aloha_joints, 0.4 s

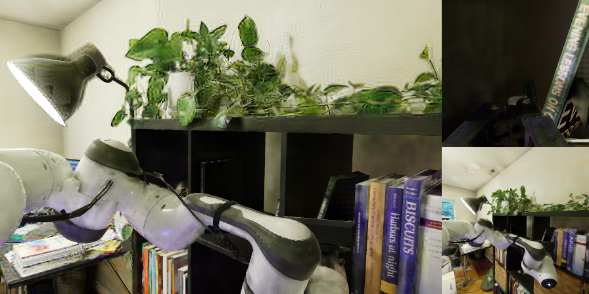R joints 43 94 -68 -119 -159 70 74, 705 -122 105, 86 47 21, 48 -88 0, 36. Camera 23 -448 346, 72 69 -7, 70 -72 1
[0.749, 1.632, -1.187, -2.070, -2.782, 1.220, 1.295, 0.40]

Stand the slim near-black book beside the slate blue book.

[0.729, 1.636, -1.203, -1.999, -2.795, 1.278, 1.287, 0.41]
